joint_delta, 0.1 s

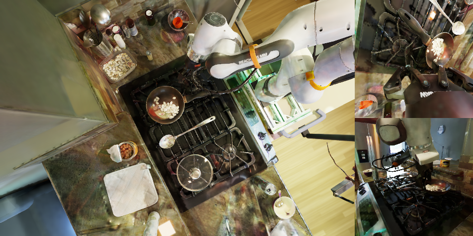R joints -12 -14 -24 -143 23 142 15, 437 -243 166, 36 15 -92, 85 36 39, 64. Camera 585 -29 1058, -3 -6 -100, -89 45 0

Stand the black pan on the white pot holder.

R510479517461531555535499
